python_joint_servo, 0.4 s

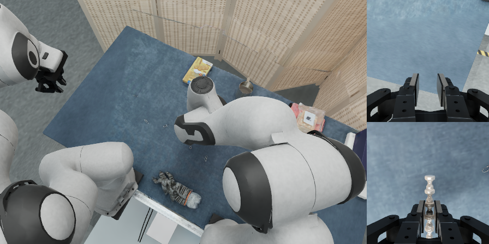R joints 12 15 26 -141 -17 155 111, 366 67 78, 2 1 -100, -98 21 -2, 11. L joints 37 -44 18 -156 13 113 75, 178 519 312, 0 1 -100, -97 -26 -1, 22. Camera 24 -47 1021, 31 16 -94, 46 -89 0
right.servo_j([0.218, 0.268, 0.455, -2.464, -0.300, 2.712, 1.930])
right.gripper.move(0.011)
left.servo_j([0.643, -0.769, 0.309, -2.718, 0.233, 1.971, 1.308])
left.gripper.move(0.022)

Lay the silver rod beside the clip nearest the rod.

right.servo_j([0.322, 0.418, 0.481, -2.246, -0.357, 2.591, 1.897])
right.gripper.move(0.000)
left.servo_j([0.650, -0.757, 0.295, -2.712, 0.226, 1.968, 1.313])
